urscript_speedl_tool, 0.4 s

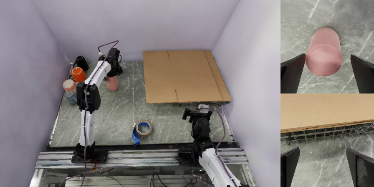R 329 843 432, 16 14 98, 99 -5 -16, 92. L -198 842 697, -25 85 46, 87 -1 50, 91. Camera 956, 0 83 55, 100 0 0

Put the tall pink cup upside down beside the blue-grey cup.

speedl(in_tool([0.000, 0.000, 0.000, 0.00, 0.00, 0.00]), a=5) # right
rq_move(0) # right
speedl(in_tool([-0.013, -0.006, 0.019, 0.03, -0.03, 0.01]), a=5) # left
rq_move(1) # left
